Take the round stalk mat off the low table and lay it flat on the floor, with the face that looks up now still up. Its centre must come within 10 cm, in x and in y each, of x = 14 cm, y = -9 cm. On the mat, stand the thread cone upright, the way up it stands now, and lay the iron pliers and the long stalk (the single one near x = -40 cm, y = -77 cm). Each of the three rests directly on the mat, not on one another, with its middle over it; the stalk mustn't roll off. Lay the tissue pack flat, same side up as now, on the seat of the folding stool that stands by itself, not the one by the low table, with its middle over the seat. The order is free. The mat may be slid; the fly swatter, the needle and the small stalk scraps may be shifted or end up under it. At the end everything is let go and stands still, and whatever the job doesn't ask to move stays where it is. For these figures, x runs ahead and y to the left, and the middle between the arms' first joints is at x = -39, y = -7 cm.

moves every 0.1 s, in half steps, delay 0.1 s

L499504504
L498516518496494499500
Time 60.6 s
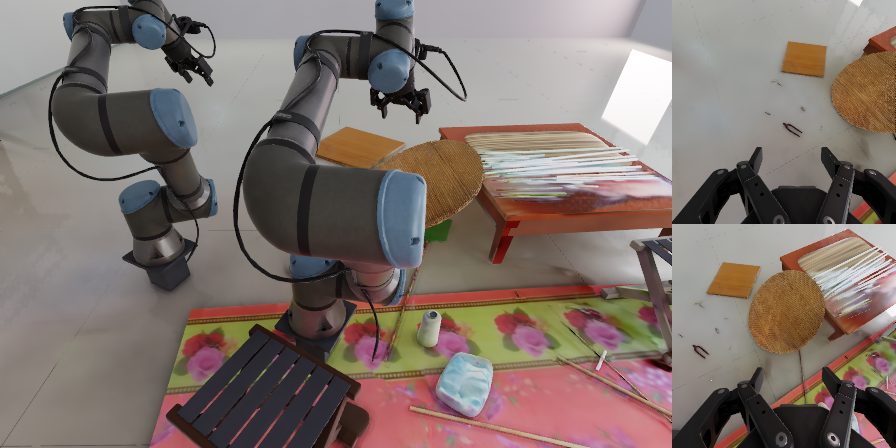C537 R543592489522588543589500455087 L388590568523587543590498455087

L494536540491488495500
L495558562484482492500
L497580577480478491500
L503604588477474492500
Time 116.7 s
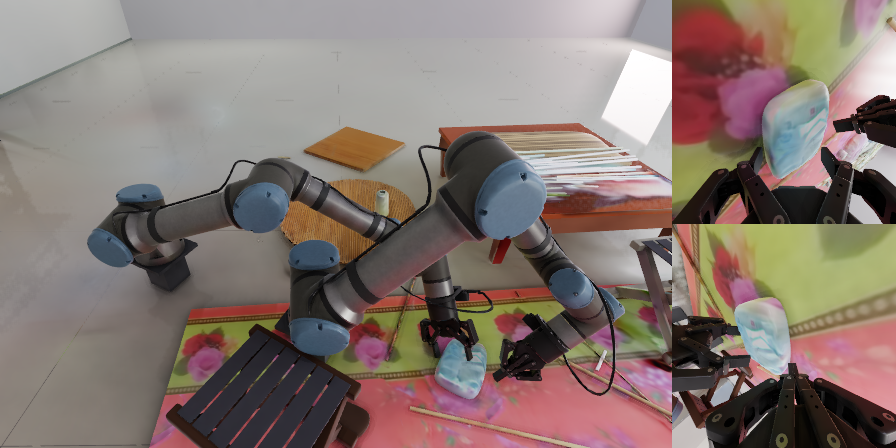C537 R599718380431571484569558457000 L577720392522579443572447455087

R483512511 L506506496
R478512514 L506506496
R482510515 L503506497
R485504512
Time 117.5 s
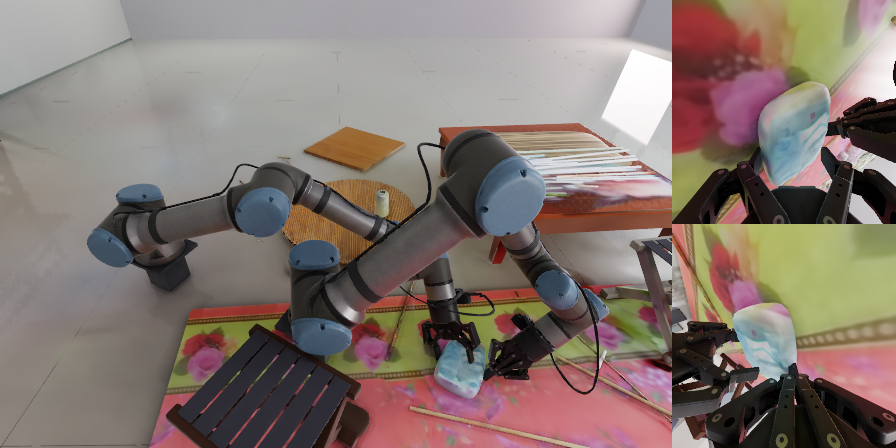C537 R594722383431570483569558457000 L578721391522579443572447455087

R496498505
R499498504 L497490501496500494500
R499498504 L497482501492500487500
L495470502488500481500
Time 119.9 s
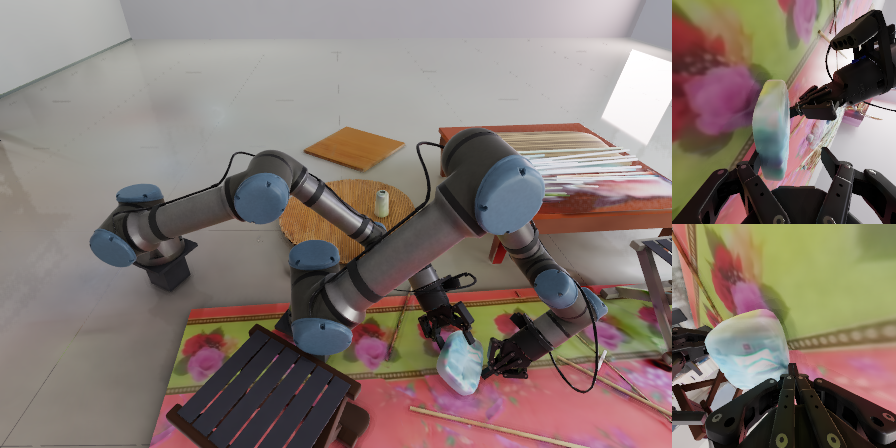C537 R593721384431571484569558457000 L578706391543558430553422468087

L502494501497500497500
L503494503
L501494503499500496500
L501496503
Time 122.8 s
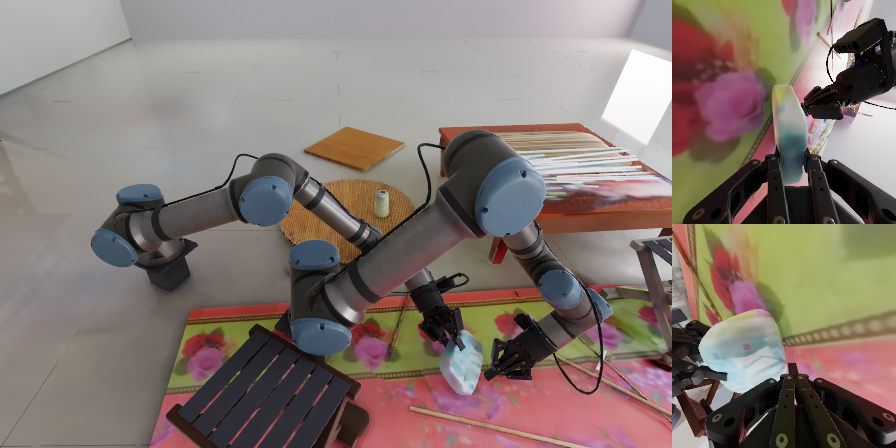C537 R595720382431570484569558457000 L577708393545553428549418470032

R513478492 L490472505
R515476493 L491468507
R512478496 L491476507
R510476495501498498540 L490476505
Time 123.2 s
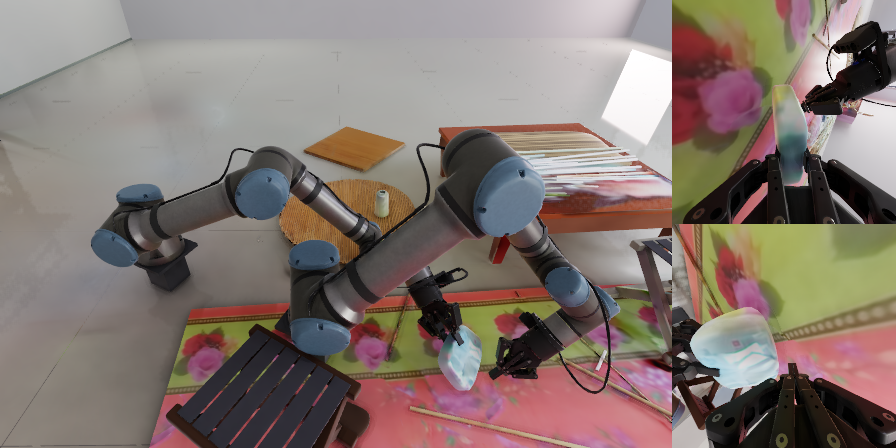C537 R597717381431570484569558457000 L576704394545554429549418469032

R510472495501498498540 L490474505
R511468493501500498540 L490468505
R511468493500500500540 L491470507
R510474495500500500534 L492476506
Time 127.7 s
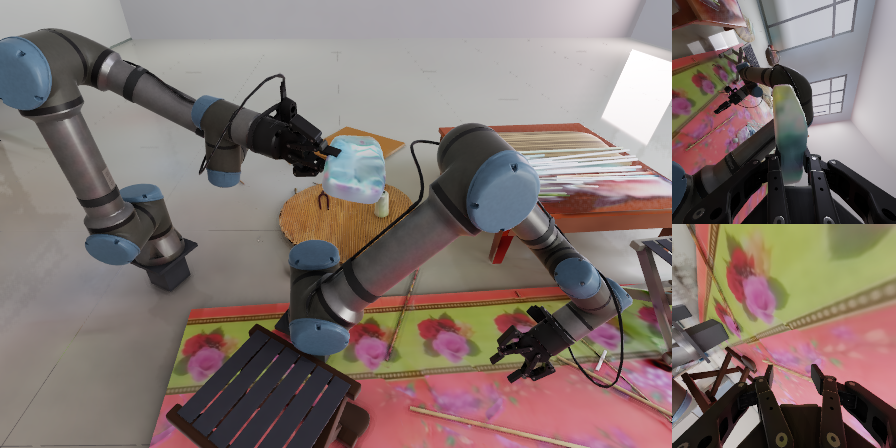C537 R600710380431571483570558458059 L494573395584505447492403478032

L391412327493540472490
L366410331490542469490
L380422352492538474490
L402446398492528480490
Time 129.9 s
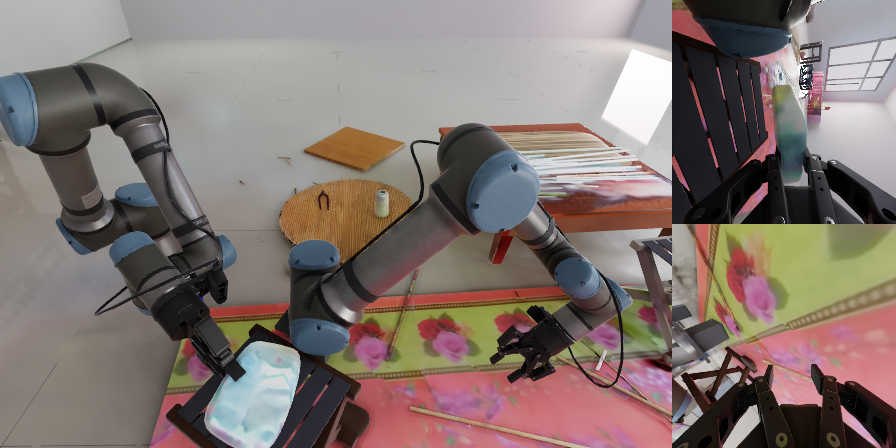C537 R600710380431571483570558458059 L459642331572536441528407477032

L492516497
hold
hold
hold
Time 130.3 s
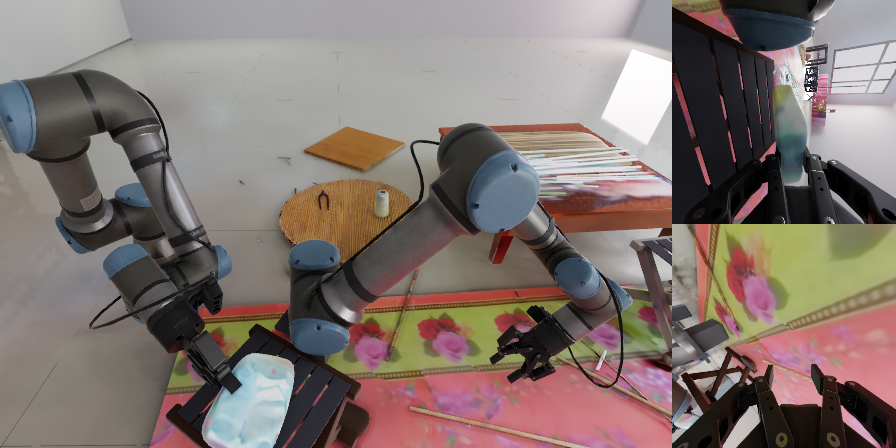C537 R600710380431571483570558458059 L458644330572536441528407477032

R501502498499502497500
R501506496494504494500
R503514491488508485500
R505518485481512476500
R506522483478516467500
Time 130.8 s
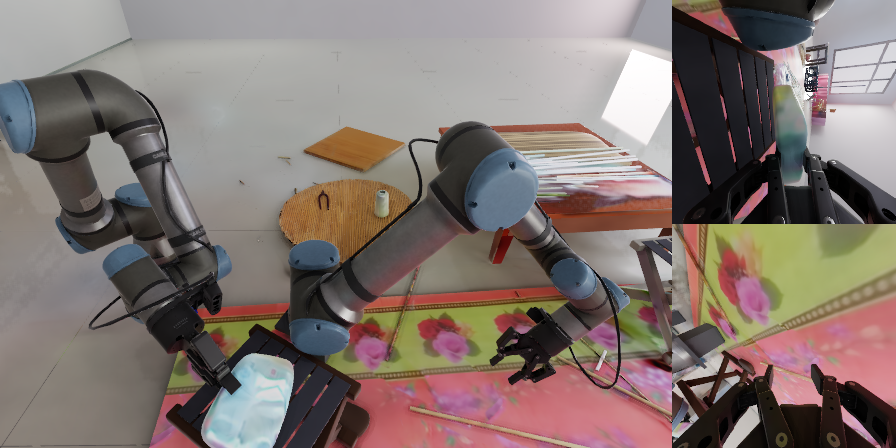C537 R600711379435574482572551453059 L458644330572536441528407477032

R507520479473520461500
R508520477473526455500
R509514474472530452500
R507508473473534448500
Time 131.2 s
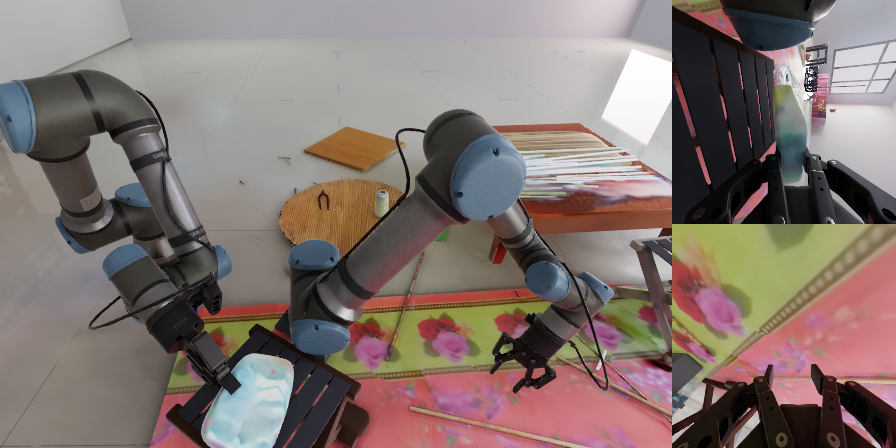C537 R602716374456587476573519434059 L458644330572536441528407477032

R506500470474536447500
R502494471477538443500
R499486472479538444500
R497478473483538445500
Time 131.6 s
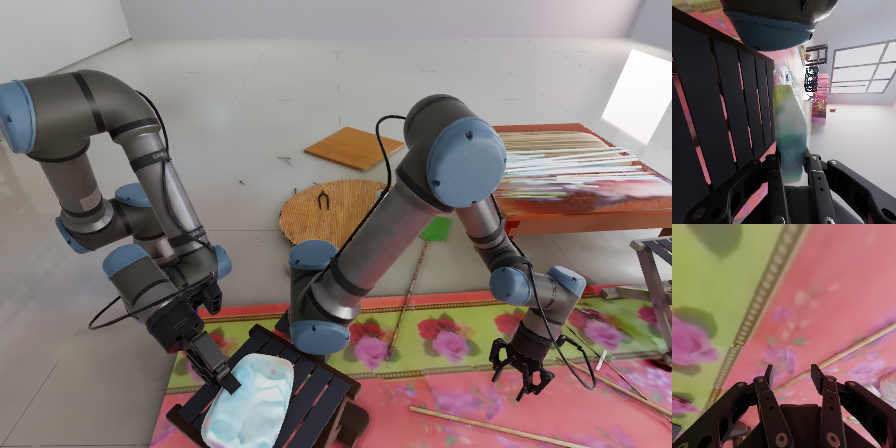C537 R602715369482594470555484418059 L458644330572536441528407477032

R494472475486538449500
R491470476491536452500
R490472480494530458500
R489474483495526465500
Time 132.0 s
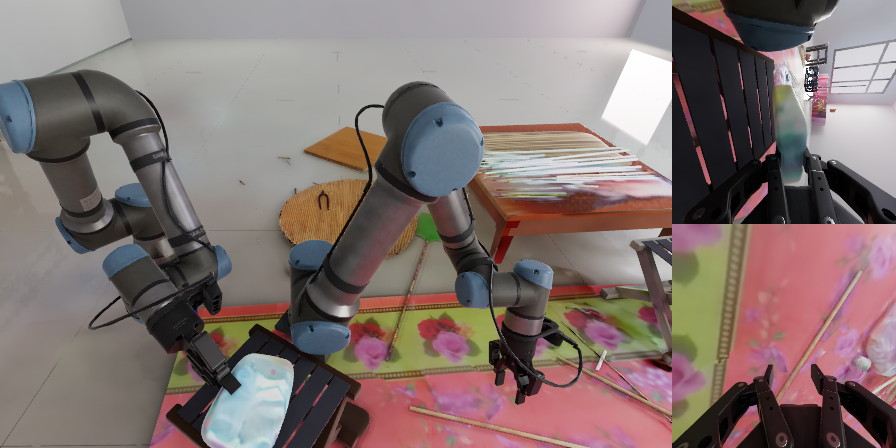C537 R601710365504594465527465410059 L458644330572536441528407477032

R490480486496520475500
R494486492499512485500
R499494497500504494500
hold
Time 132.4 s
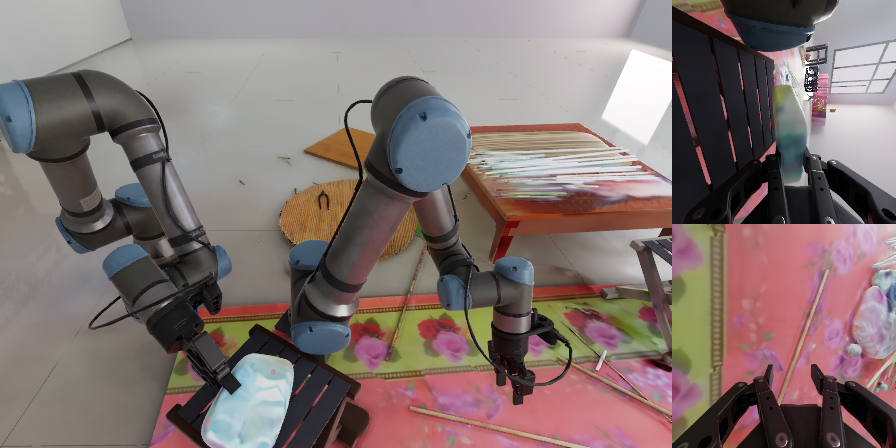C537 R600707363511592463515461409059 L458644330572536441528407477032

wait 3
R501502498
R503506497499504496500
R508512494499506489500
R511518491499510485500
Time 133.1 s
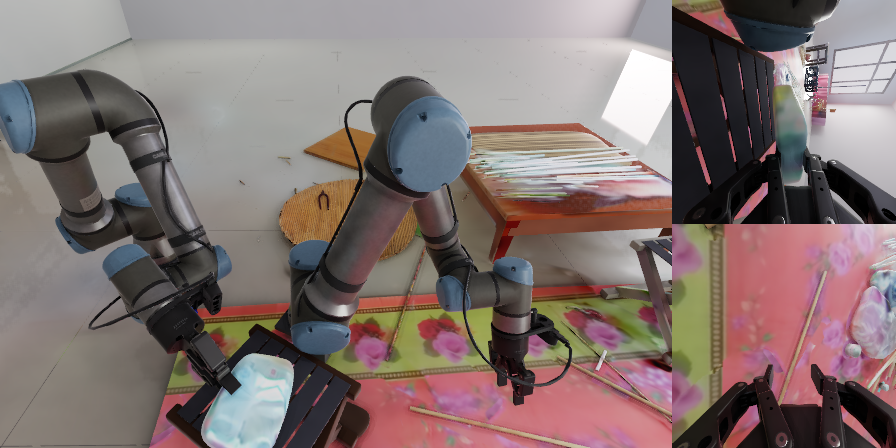C537 R600707363513592463513461409059 L458644330572536441528407477032

R514524490500514481500
R515526488502518477500
R513526486502518471500
R512524483502520469500
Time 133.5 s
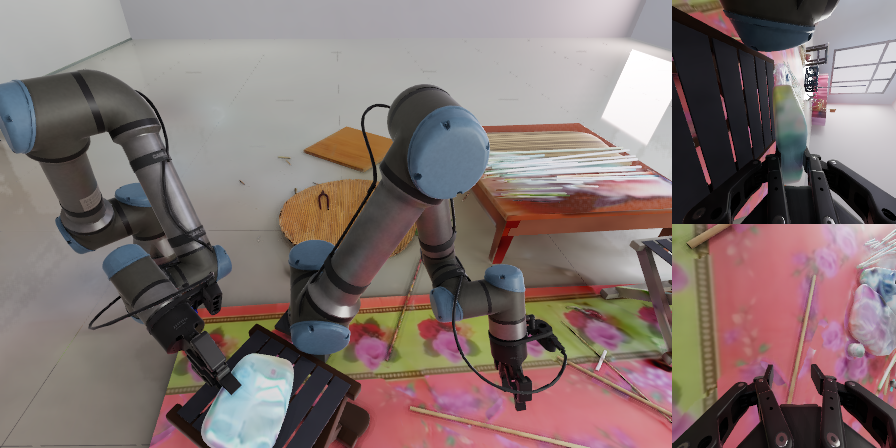C537 R604712361523589462497461408059 L458644330572536441528407477032

R508522482503522467500
R505518480503524467500
R499514478504524465500
R495508479504524463500
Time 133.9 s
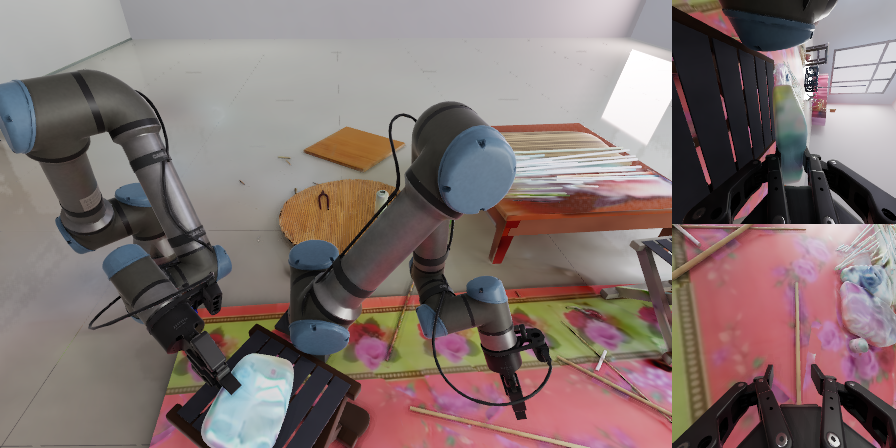C537 R605714358535584459478465409059 L458644330572536441528407477032

R490502480506522464500
R488498481507522467500
R486494480507520468500
R483492481507520468500
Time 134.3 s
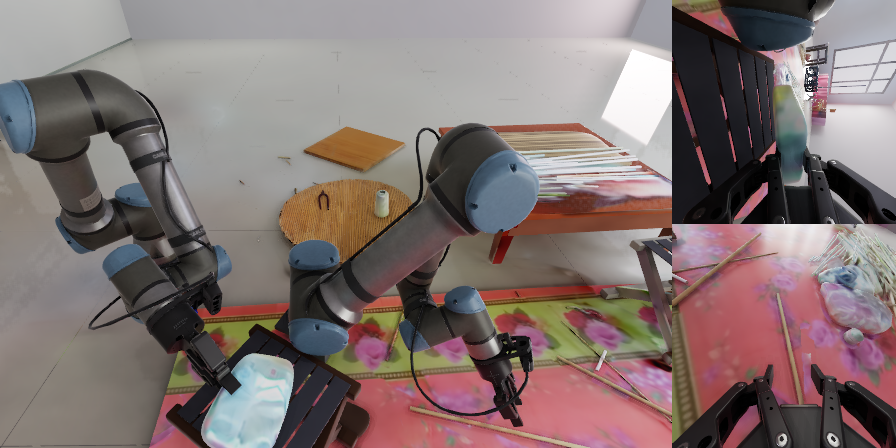C537 R604714354548576457458477412059 L458644330572536441528407477032

R481488483505516472500
R480488485506514477500
R483488488507512481500
R486492491505510485500
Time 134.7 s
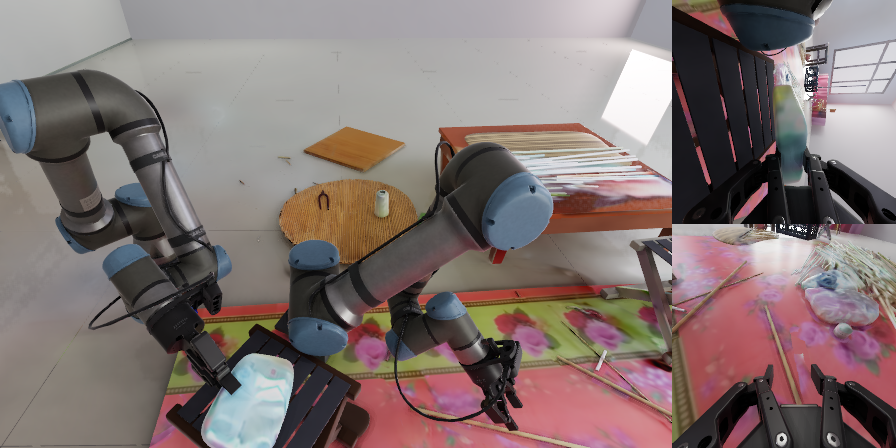C537 R601712352556569454446489416059 L458644330572536441528407477032

R491496495503506491500
R493500495
hold
hold
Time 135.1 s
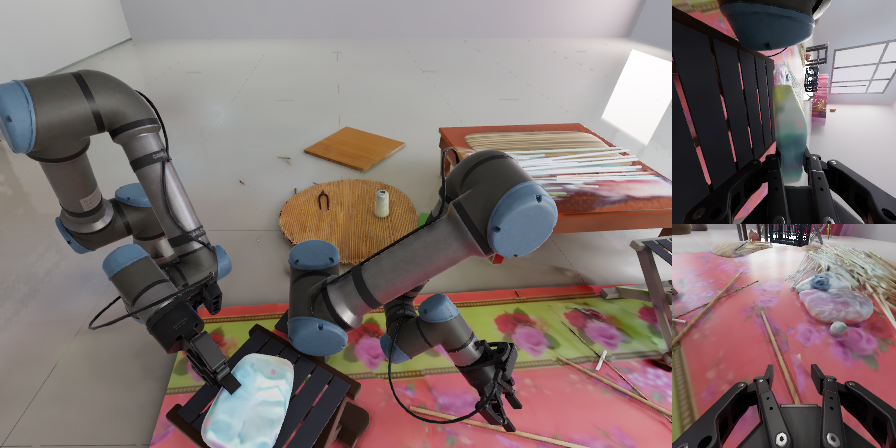C537 R600711350558567454443494418059 L458644330572536441528407477032

hold
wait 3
R497512501499500502474 L502506505
R497524503500498500474 L505512510
R496532505500498500475 L508516513
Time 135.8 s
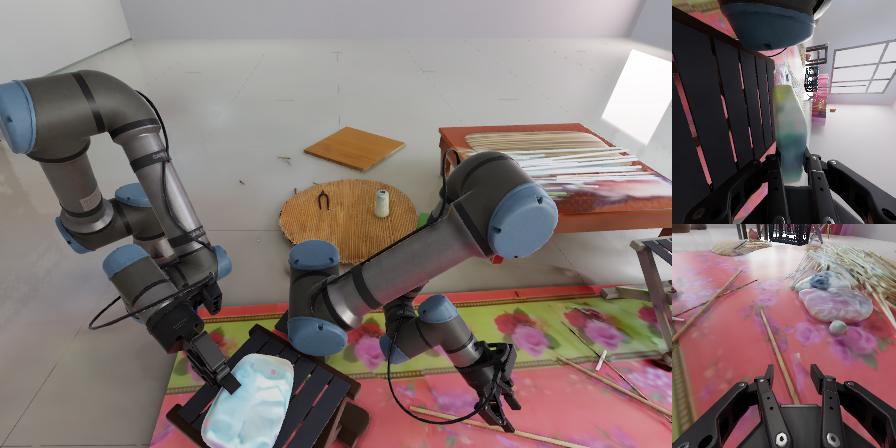C537 R599712351558567454443493418051 L458645331572536441528407477032

R496532505500498500491 L509516511
R496530505 L509516511
R500530500 L507520511
R505530498 L505524510
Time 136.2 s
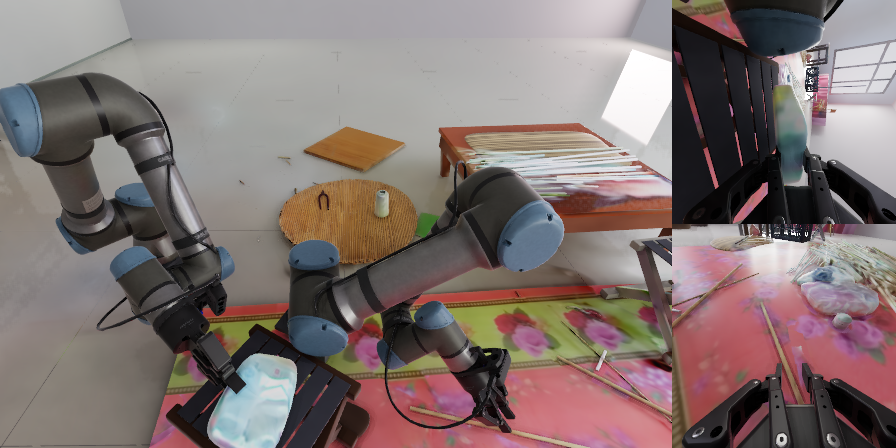C537 R598719351558567454444493418033 L459648333572536441528407477032

R508530494 L504528508
R506522496500498500490 L504518506
R503516499500498500490 L503508503
R500506500500498500467 L502502501501500503540
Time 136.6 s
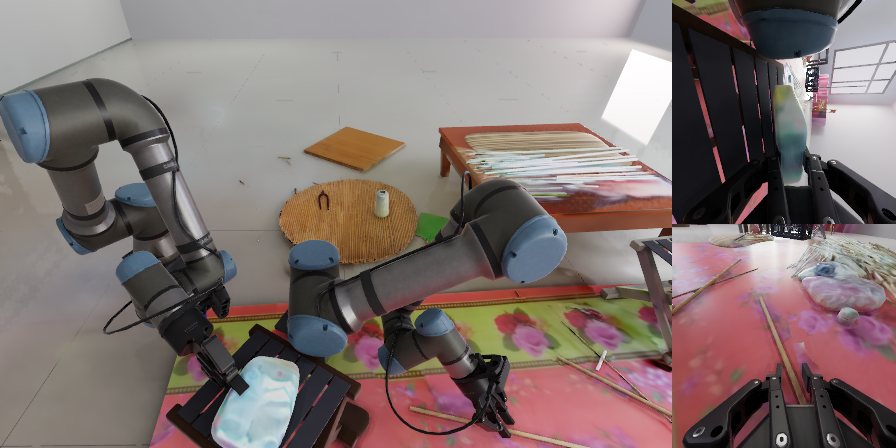C537 R599723351559567455444493417023 L459651334572536441528407477031

R502504501501500498476 L502502501501500503540
R502500501501500498478 L502502501502500501540
R502500501500500500491 L502498501500500500540
R500500500500500500492 L502498501500500500534
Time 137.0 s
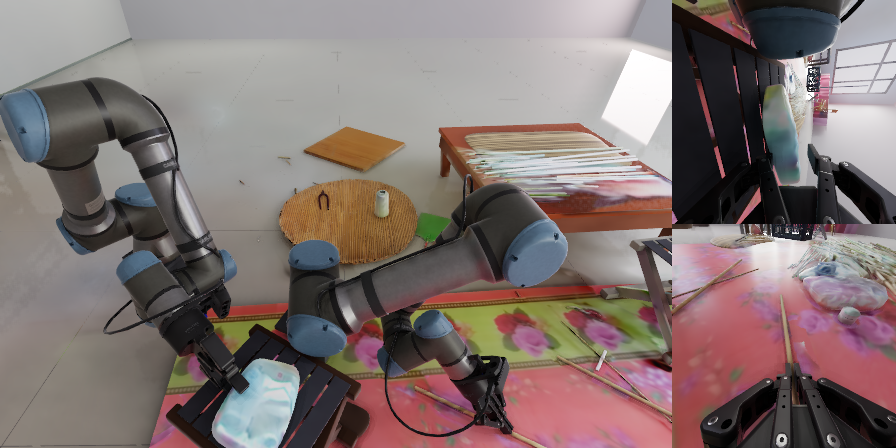C537 R599724351559567455444493417008 L459652334572537441528407477066

R500500500500500500492 L500500500500500500521
R500500500500500500492 L502498501500500500508
hold
hold
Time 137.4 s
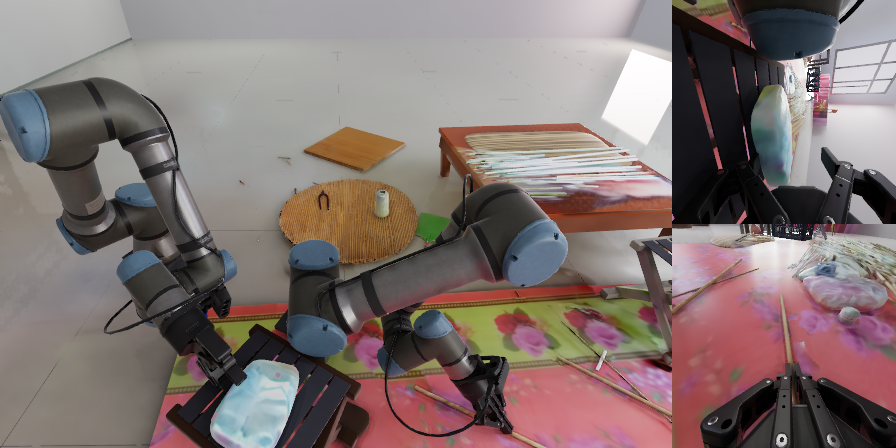C537 R599724351559567455445493417008 L460652334572537441529407477087

hold
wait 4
R500488500 L491500507
R500476500 L483500513
R502466501 L476502519
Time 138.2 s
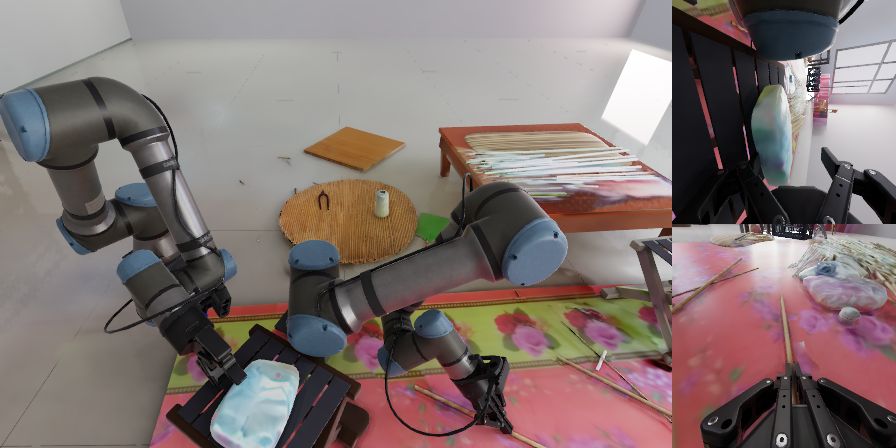C537 R599723351559567455445493417008 L459651335572537441529407477087

R502466501 L474502519
R502470501 L478502516
R500470500 L478500516
R502470501 L478502516
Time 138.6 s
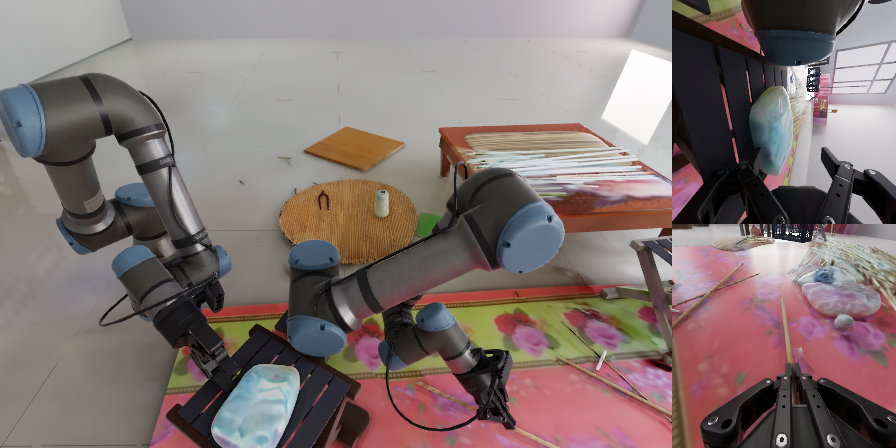C537 R599717351559567455445493417008 L455651338572537441529407477087

R502470501 L475502517
R502472501 L478502516
R500476500 L480500514
R500476500 L483502513
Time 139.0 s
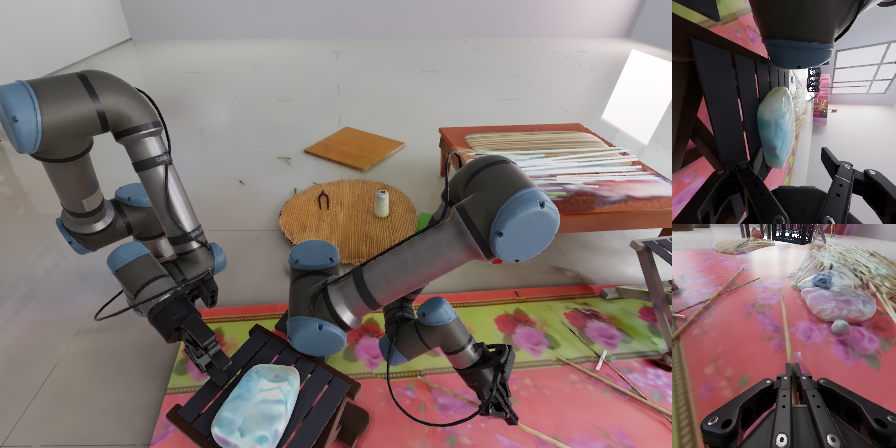C537 R599712351559567455445493417008 L451651341572537441529407477087

R501486498 L489502509
R503492499 L492498506
L492492506
L490490505
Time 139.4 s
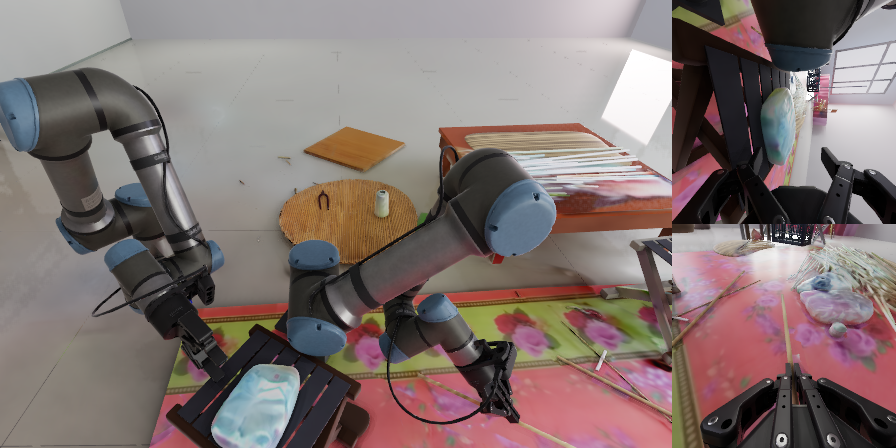C537 R599710351559567455445493417008 L449650342572537441529407477087

L492490506
L492492504
L494494504
L494496504
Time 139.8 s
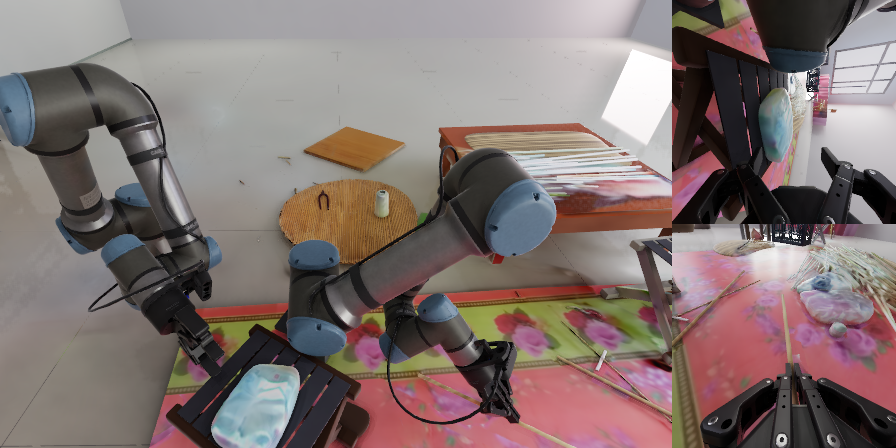C537 R599710351559567455445493417007 L448649343572537441528407477087

L494496504
L492496504
L495496502
L495498502
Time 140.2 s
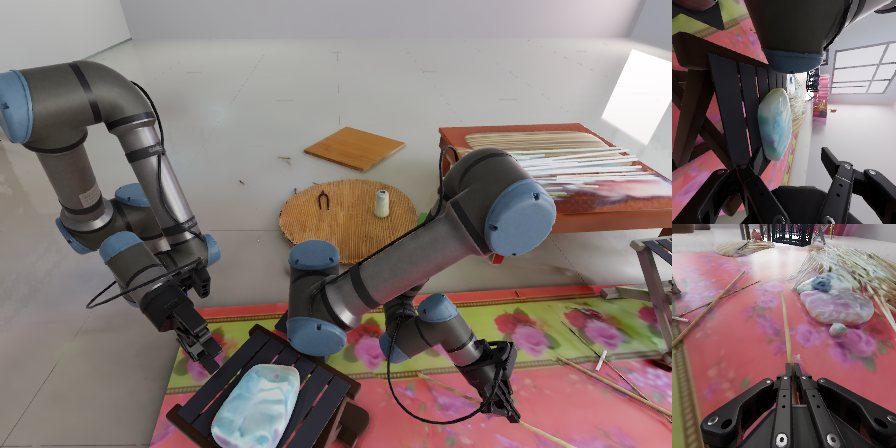C537 R600710351559567455445493417007 L448647344572537441529407477087

L495498502
L495498502
L495498502
L495500502
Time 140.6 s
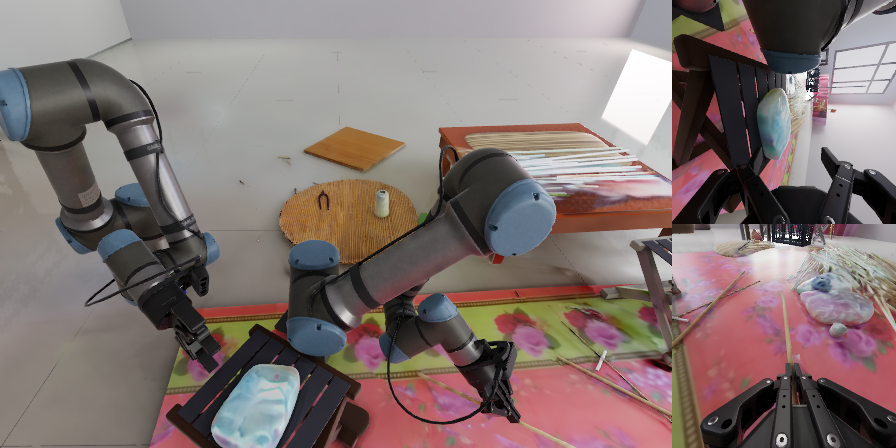C537 R600710351559567455445493417007 L447646344572537441528407477087

L495500502
L495498502
L495498502
L495498502
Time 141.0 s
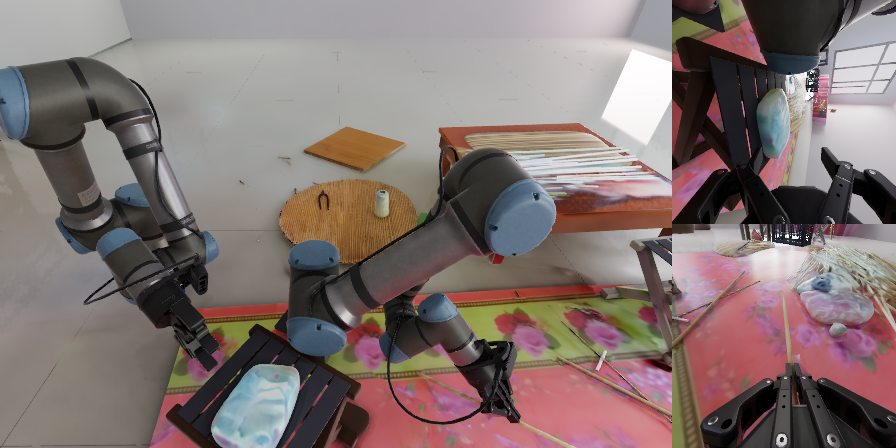C537 R600710351559567455445493417007 L447646345572537441528407477087

L496498501
L496498501
hold
hold
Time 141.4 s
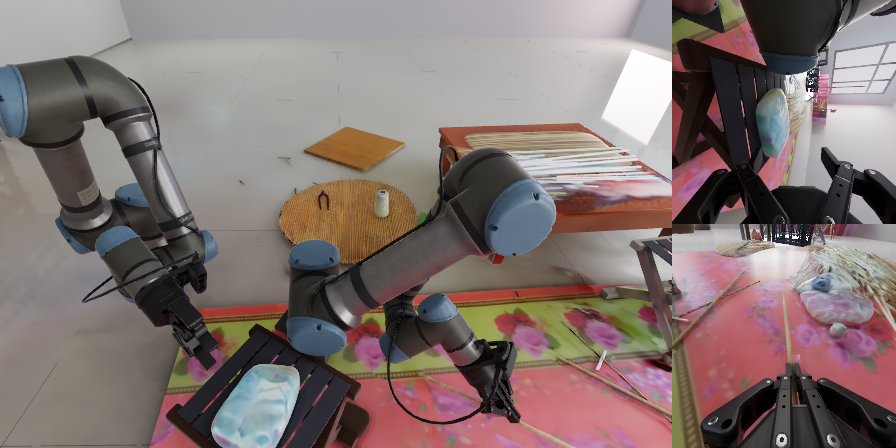C537 R600710351559567455445493417007 L446645345572537441529407477087

L497504501
L497504501
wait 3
R506496508
R521482531499492496492
